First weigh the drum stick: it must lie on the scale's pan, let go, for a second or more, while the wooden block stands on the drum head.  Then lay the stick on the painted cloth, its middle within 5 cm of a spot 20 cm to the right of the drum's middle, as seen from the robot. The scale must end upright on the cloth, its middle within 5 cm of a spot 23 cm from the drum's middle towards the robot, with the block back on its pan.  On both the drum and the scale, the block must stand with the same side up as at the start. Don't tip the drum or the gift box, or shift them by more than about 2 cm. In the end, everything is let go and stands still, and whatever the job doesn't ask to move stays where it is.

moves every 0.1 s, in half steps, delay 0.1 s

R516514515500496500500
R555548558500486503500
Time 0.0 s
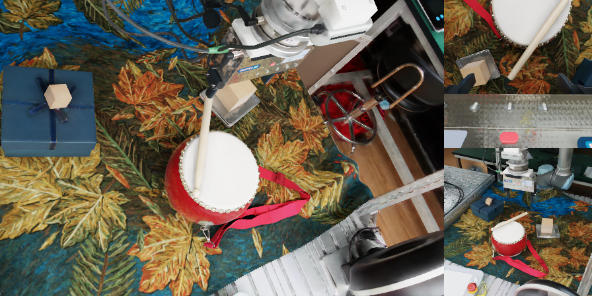C556 R566635348504600501588496547111

R600592617498474504500
R632626672498464507500
R610608651498470504500
R602614666497468506500
R577594641498474504500
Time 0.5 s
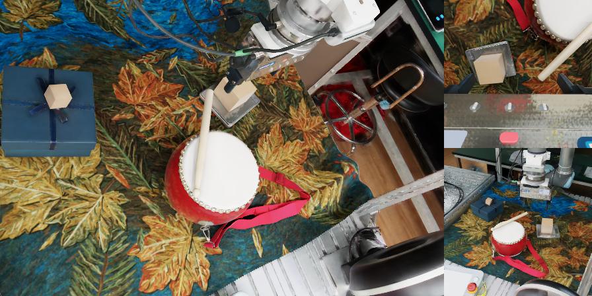C556 R580647365501600501582498557111

R552568604497480503500
R532544568499488501500
R515524538499494501500
R508510517
R502504509
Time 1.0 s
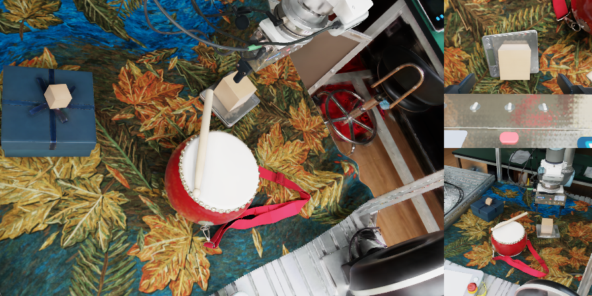C556 R588657379500600500576500565111

hold
hold
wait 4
R500510497
R501524499
R501534499
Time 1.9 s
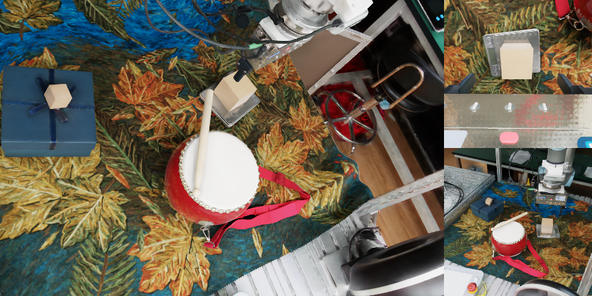C556 R588658380500600500576500565111

R501544499
R500550500
R500552500
R500550500
R500550500
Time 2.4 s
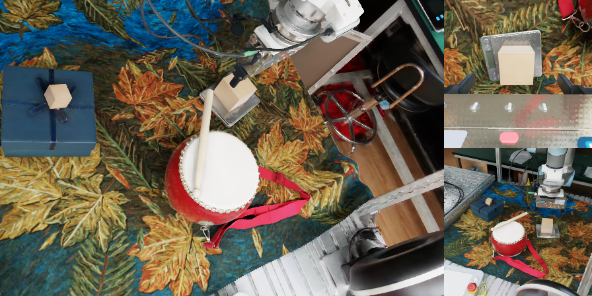C556 R588664380500600500576500565111

R500552500
R503552500
R503554500
R503554500
R501554501
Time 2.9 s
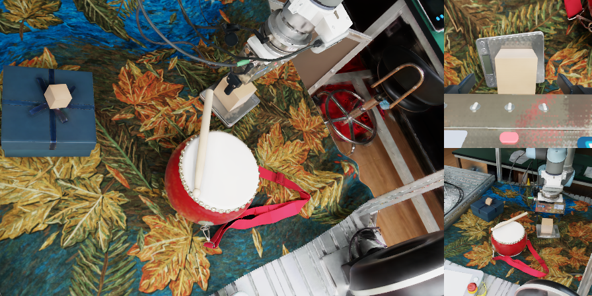C556 R588671380500600500576500565111

R501550501
R500538500501500499477
R500526500501500499477
R500516500500500500485
R500510500
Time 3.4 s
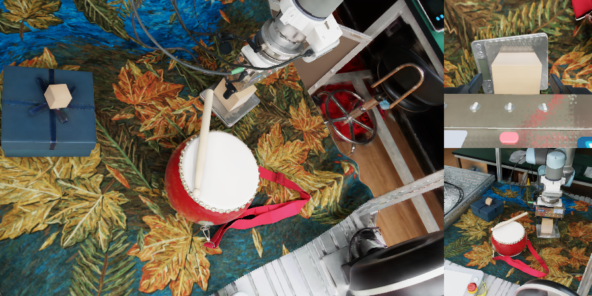C556 R589677380500600500576500565089

R500508500
R500506500
hold
R501500501501500501460
R501498501500500500460
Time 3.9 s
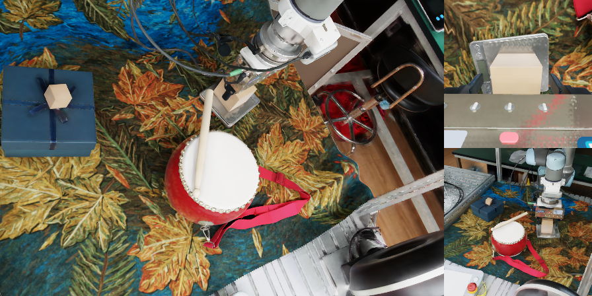C556 R589678380500600500576500565083

R500498500500500500460
R500496500500500500460
R500496500500500500460
R500496500500500500460
R500494500
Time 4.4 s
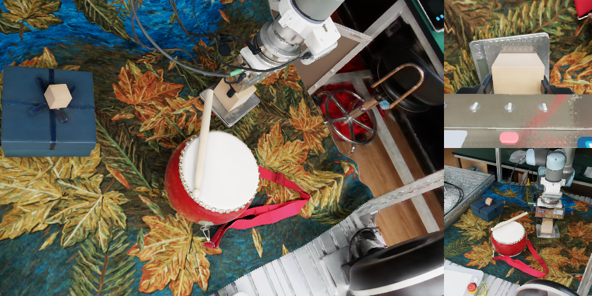C556 R589678380499600500576500565059

R500492500
R500476494
R499462490
R496438466
R491418443
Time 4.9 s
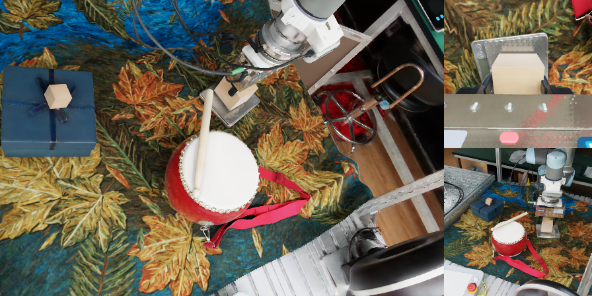C556 R589676379499600500576500565059

R488404424
R486396413
R485394406
R485392403
R487406414
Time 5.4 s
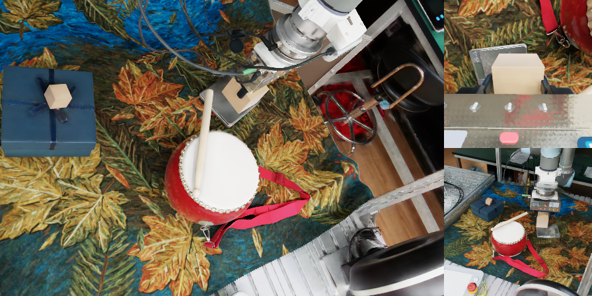C556 R587661369500600500576501565059

R489420426
R491442446
R493460460
R494478476
R498490486
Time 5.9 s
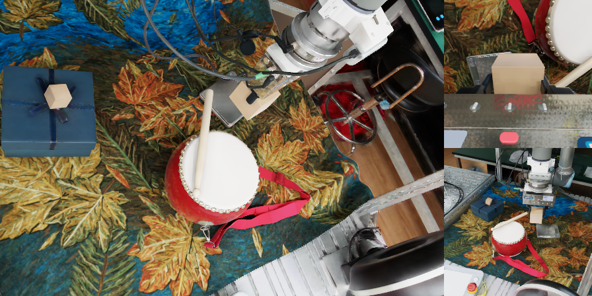C556 R586649358500600500576501565059

R499496493
R499500496
hold
hold
hold
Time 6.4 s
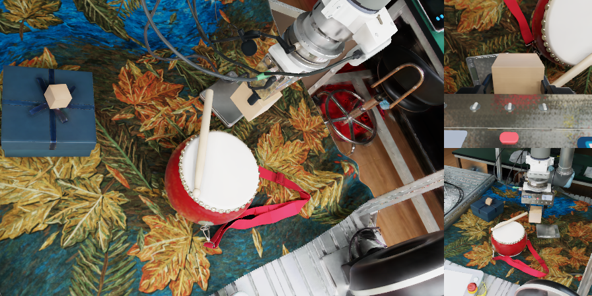C556 R585648357499600500576500565059

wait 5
R500500492500504500490
R500498470500518500490
R499496442500538500490
R496494406500562500490
R492494378500580500490
R487496358500594500490
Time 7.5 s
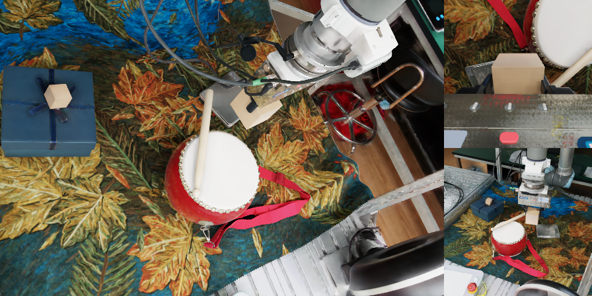C556 R585648351500600500584500554059

R482500349500602500490
R479504352500600500490
R478506369500588500490
R481506399500568500490
R486504434500546500490
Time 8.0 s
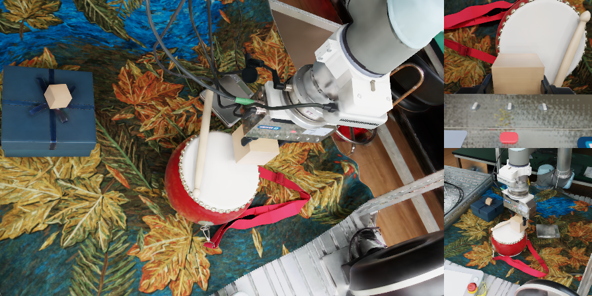C556 R583648328500600500600500503059

R492504461500526500490
R495502480500514500490
R498500491500506500490
R499500496
hold
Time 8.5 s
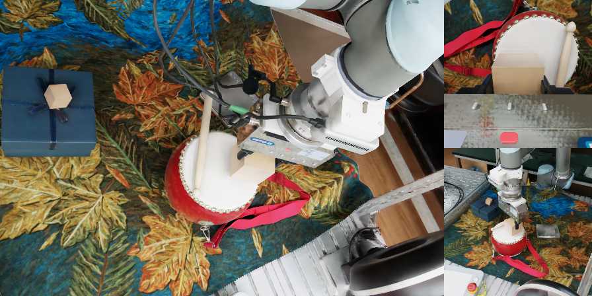C556 R582649323500600500600500492059

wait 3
R493504498
R490508495
R490520495
R492532497
R496536498
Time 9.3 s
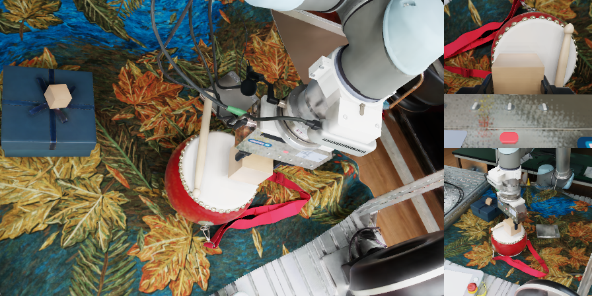C556 R581650322500600500600500492059

R497530500
R499522501
R499512501500500500523
R500508500500500500523
R500504500500500500521
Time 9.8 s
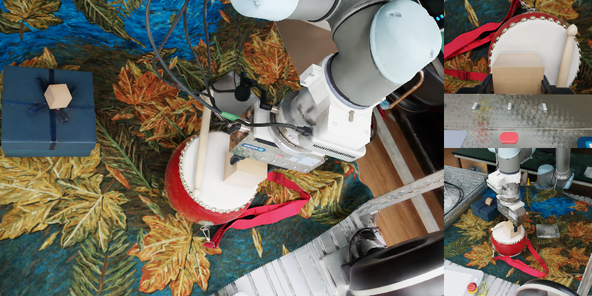C556 R580653322500600500600500492068

R500502500500500500505
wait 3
R500468500
R500436500
R474406504
R450388510
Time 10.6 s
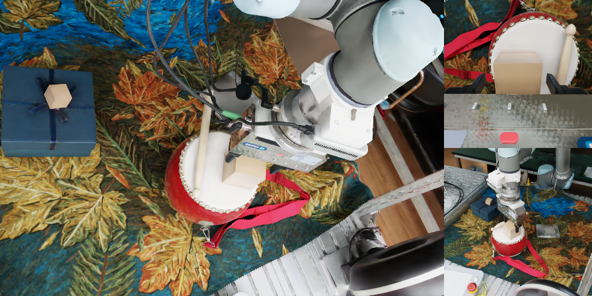C556 R580650322500600500600500492081

R427380515
R411374518
R416390517
R426406516
R446430511
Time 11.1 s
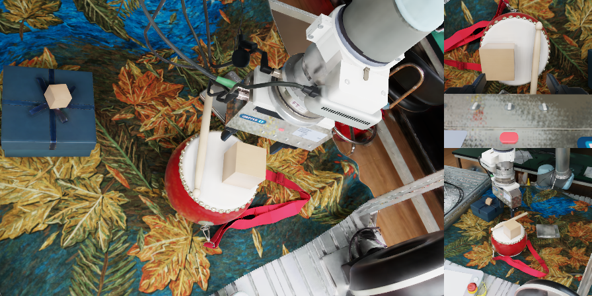C556 R570635324500600501600500492081

R461448508
R476466506499500499460
R486478502499500499460
R493484501500500500461
R496488501500500500481
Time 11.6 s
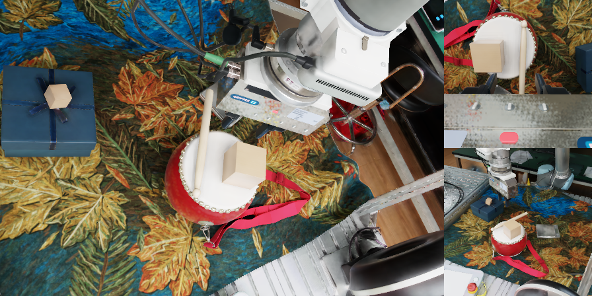C556 R564628325500600501600500492045

R499490501500500500493
R499494501
hold
hold
hold
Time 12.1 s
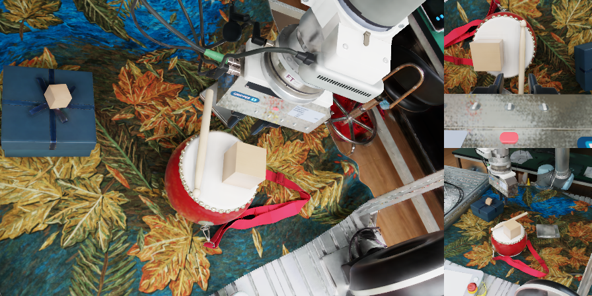C556 R564627325500600501600500492032

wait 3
R501512501
R500546508
R499592520
R495638537
R493666552
R491672562
R491644559
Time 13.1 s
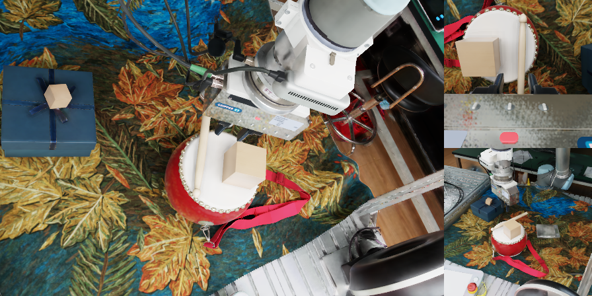C556 R563644329500600501600500492032

R494602544
R496562528
R498532515
R500516508
R500508506
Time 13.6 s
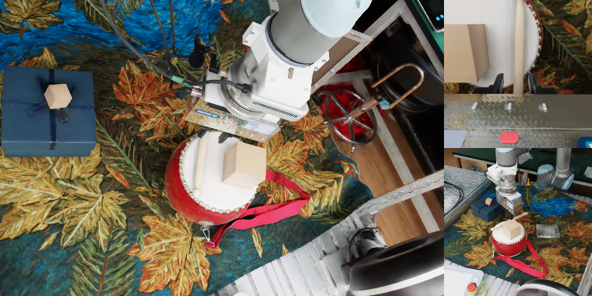C556 R562656334500600501600500492032

R500504503
hold
hold
hold
hold
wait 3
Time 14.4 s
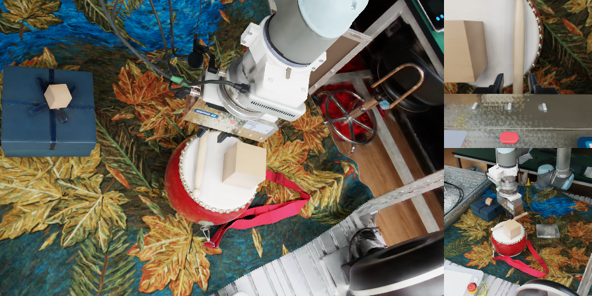C556 R562657335500600501600500492032

hold
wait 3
R500514500
R500526500
R500538500
R500544503
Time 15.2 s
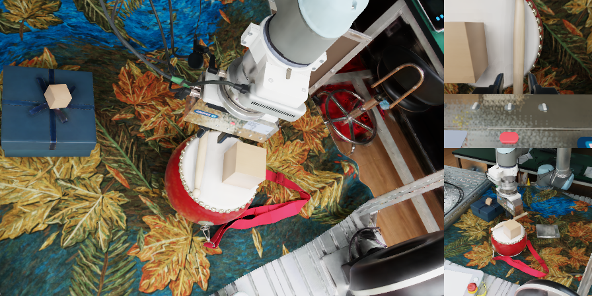C556 R563658335500600500600500492032

R500536503
R500526503
R500516503
R500508500
R500504500
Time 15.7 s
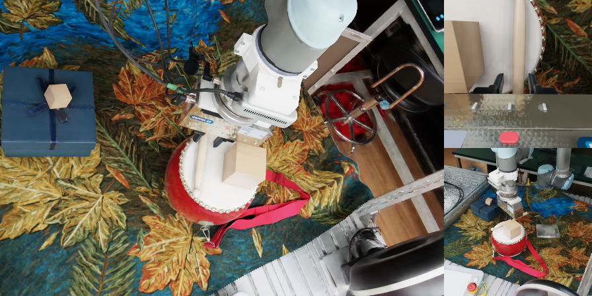C556 R562662335500600500600500492032

hold
hold
hold
R500498500500500500468
R500498500500500500468
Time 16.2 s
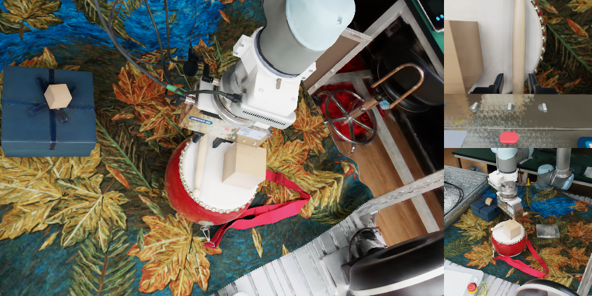C556 R562663335500600501600500492027

R500498500500500500479
R500498500500500500486
R500498500500500500486
R500498500500500500486
R500496500
R500494500
R503478503
R504462507
R518432532
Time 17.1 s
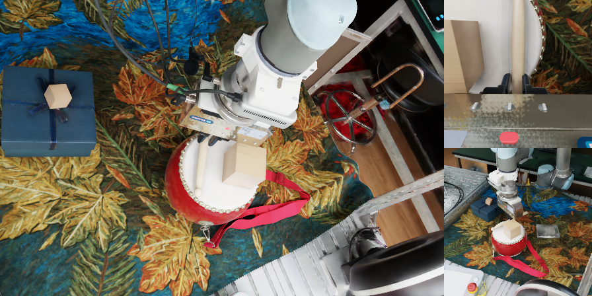C556 R563662335500600501600500492015

R531404555
R543384577
R551374592
R555368599
R557366605
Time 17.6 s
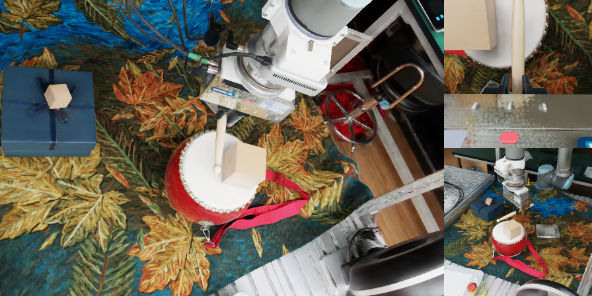C556 R568646345500600501600500492015

R549386590
R540404577
R528432555
R519452539
R513470523
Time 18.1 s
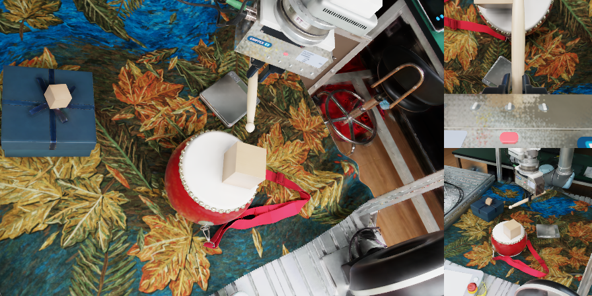C556 R574632356500600501600500492015

R506482513
R504490507
R501494504
R501496501
hold
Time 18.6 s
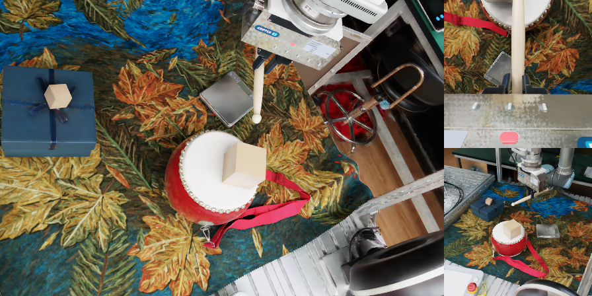C556 R575629358500600501600500492015

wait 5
R504514504500496500490
R519546515500488500490
R537594532500478500490
R553646555500468500490
R563688581500458500490
R564714604500454500490
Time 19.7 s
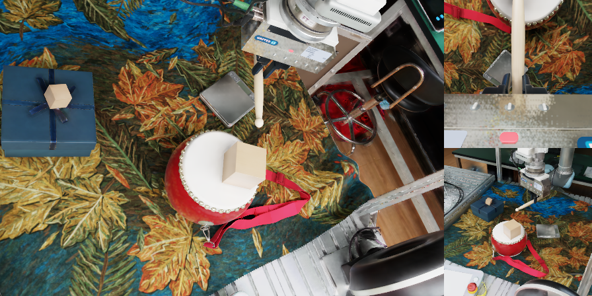C556 R579639361500600501600500500015

R556718619500452500490
R544698620500456500490
R529656601500464500490
R516604572500476500490
R508562544500486500490
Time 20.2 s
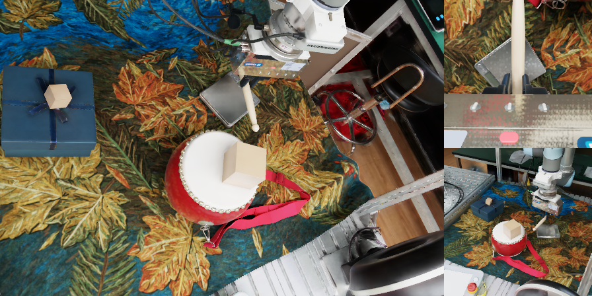C556 R587668377500600500598500522015

R503534524500492500490
R501516513
R500508506
R500506503
hold
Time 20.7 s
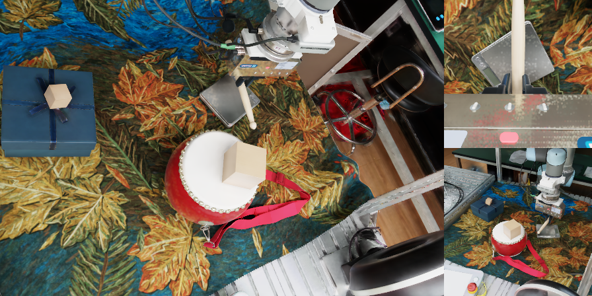C556 R588674381500600500596500527015

hold
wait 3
R500512500
R500524500
R500534500
R500542500
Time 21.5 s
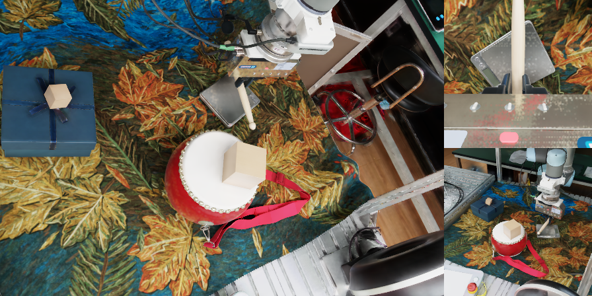C556 R588675381500600500596500527015

R500542500
R500542500
R500540500
R499536501
R499534501
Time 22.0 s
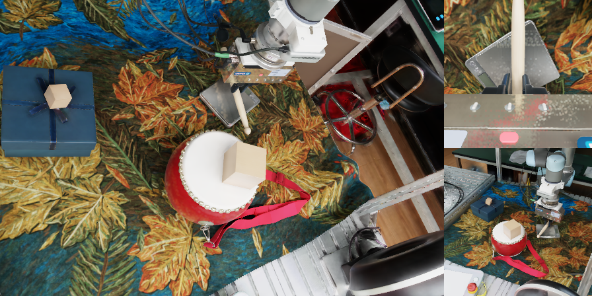C556 R588681381500600500596500527015

R499530501
R500526500
R500520500
R500514500
R500508500
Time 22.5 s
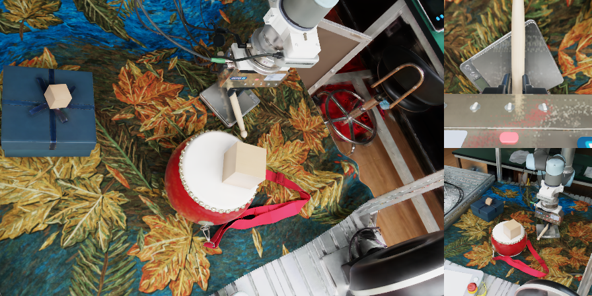C556 R588685381500600500596500527015

R500504500500500500526
R500502500500500500526
R500502500500500500522
R500500500500500500505
hold
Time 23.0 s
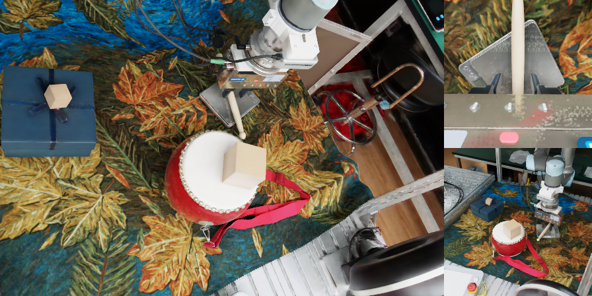C556 R588686381500600500596500527039

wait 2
R500488500
R500476500
R500466500
R501460499
R501464499
R501472499
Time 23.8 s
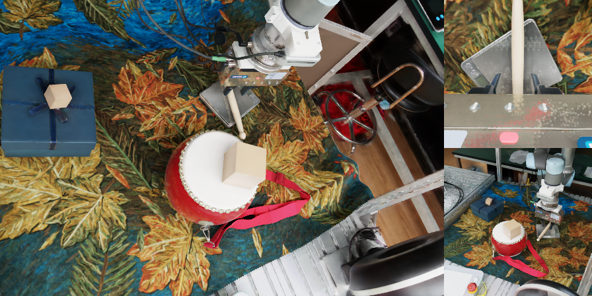C556 R588683381500600501596500527039

R501480499
R500486497
R500492497
R500494497
R500496500
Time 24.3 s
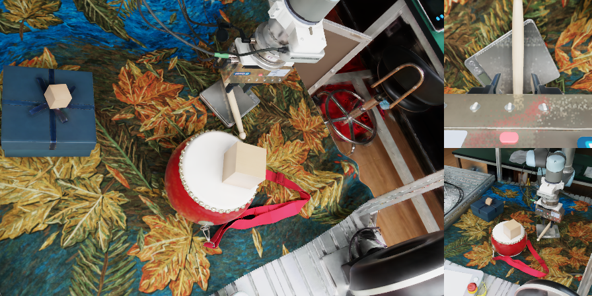C556 R588681381500600501596500527039

R500496500
hold
hold
hold
hold
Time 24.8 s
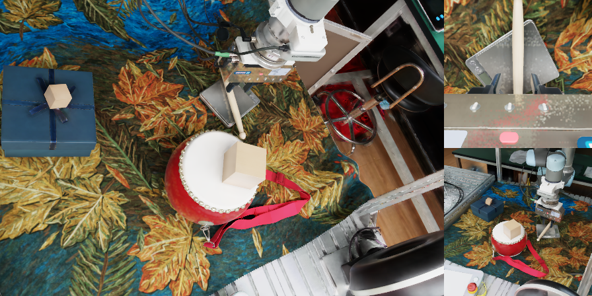C556 R588680381500600500596500527039

hold
R500514500
R500526500
R500538500
R499548501
R499542501
R499530501
R499520501
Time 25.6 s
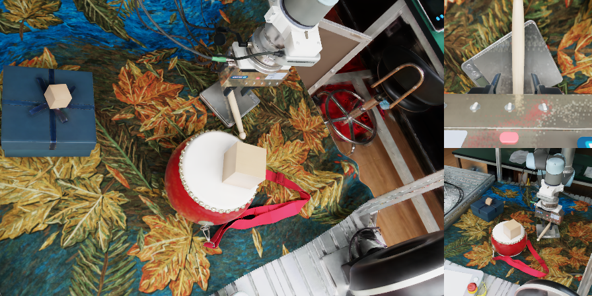C556 R588684381500600500596500527039

R499512501
R499508501
R499506501
R499506501
hold
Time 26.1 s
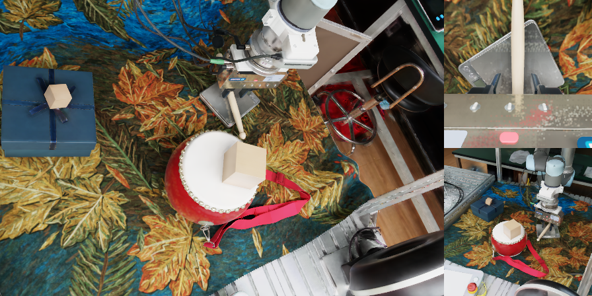C556 R588686381500600500596500527039

hold
R500500500500498500460
R500498500500498500460
R501498499500498500472
R501498499500500500486
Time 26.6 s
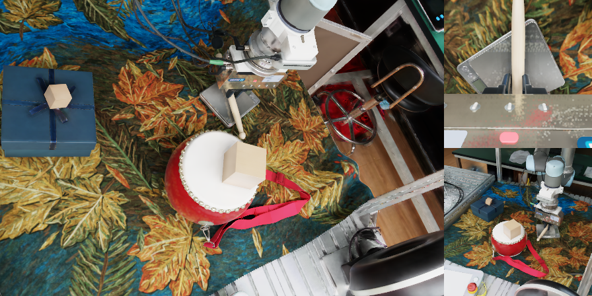C556 R588687381500600500596500528015

R501498499500500500486
R501498499500500500486
R501496499
R500492500
R496478501
R492462500
R463432498
R439406496
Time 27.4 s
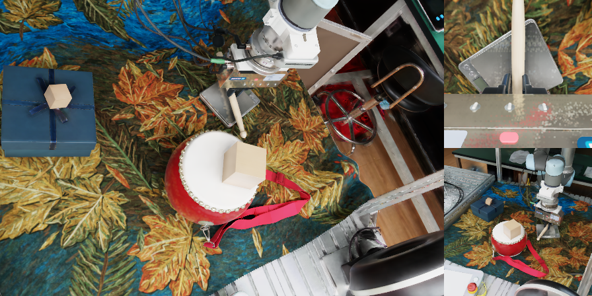C556 R587684381500600501596500528015

R415388496
R401376495
R391372496
R386370496
R384370494
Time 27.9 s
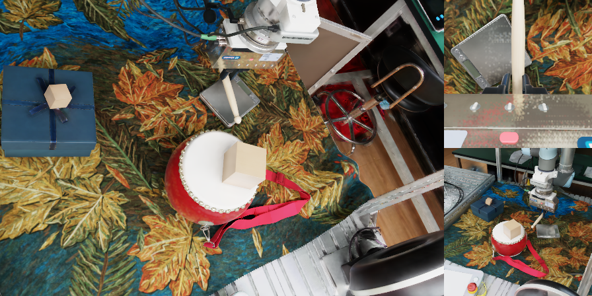C556 R574666380500600501596500528015

R383370496
R383370496
R383370496
R398388498
R415406499
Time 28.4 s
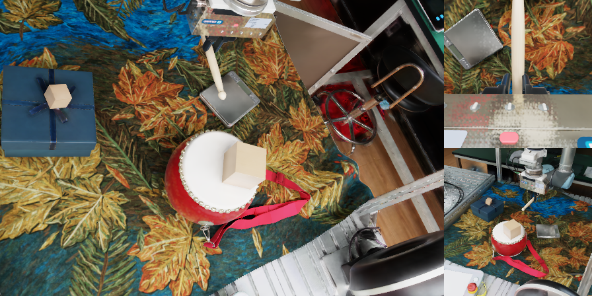C556 R556647379500600501596500528015

R441434500
R457454501
R473472500
R484484501
R492490500
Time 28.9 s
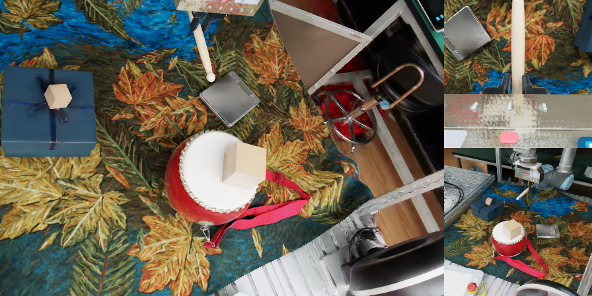C556 R549639379500600501596500528015

R496494501
R497496500
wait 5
R500502492
R499504472500492500490
R497508440500482500490
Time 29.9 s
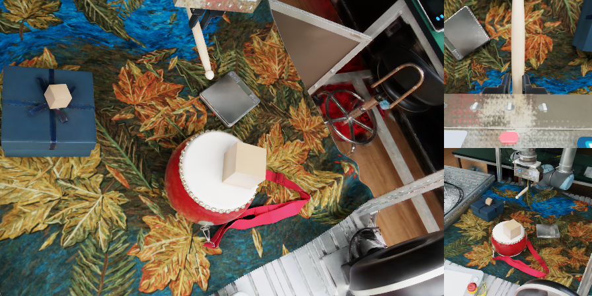C556 R548638379500600500596500528015

R492514402500470500490
R485522365500456500490
R479534330500446500490
R469548302500436500490
R461564281500430500490
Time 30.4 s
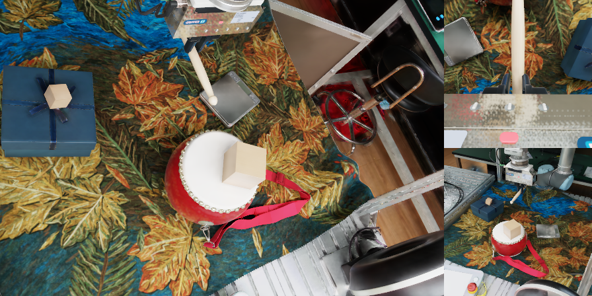C556 R547640363500600500590500544015

R450580270500426500490
R442596266500424500490
R452578322500442500490
R447588329500442500490
R444594337500444500490
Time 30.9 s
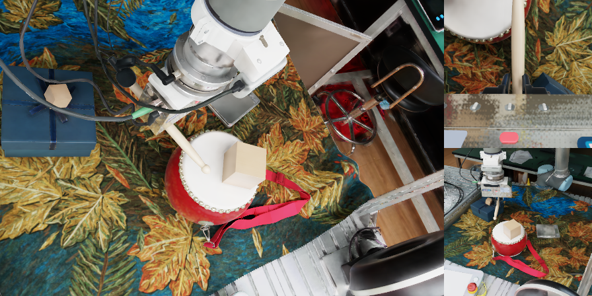C556 R540651331500600500568500573015

R440602338500444500490
R439602350500446500490
R447594373501454499490
R458574406503466500490
R472552439503478500490
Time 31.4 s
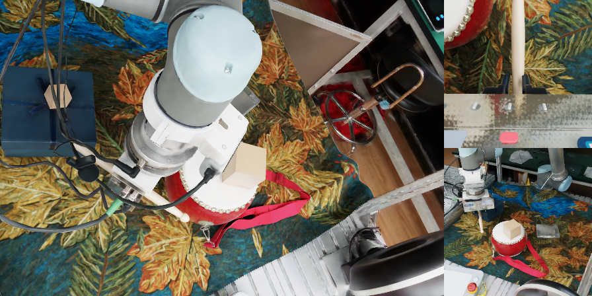C556 R531664308500600500545500589015

R485532465500488500490
R491518481500494500490
R496510490
R499508496
R500506497
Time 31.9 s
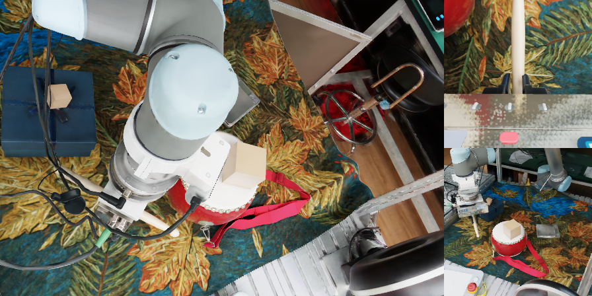C556 R528669302500600500539500592015

R500506500
hold
hold
hold
hold
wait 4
